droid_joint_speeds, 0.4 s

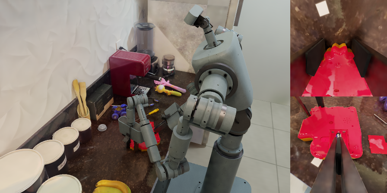R joints 136 -96 -153 -112 -14 87 35, 268 78 58, 63 34 -70, 47 -88 -1, 0. L joints -125 -95 135 -119 -2 127 -119, 360 217 16, 0 0 -100, 96 -29 0, 48. Camera -27 995 948, 31 -77 -56, -93 -37 0

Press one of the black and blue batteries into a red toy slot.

[-0.10, -0.02, 0.11, 0.07, -0.04, -0.13, -0.12, 1.00, 0.00, 0.00, 0.00, -0.01, 0.00, -0.01, 0.00, 0.97]
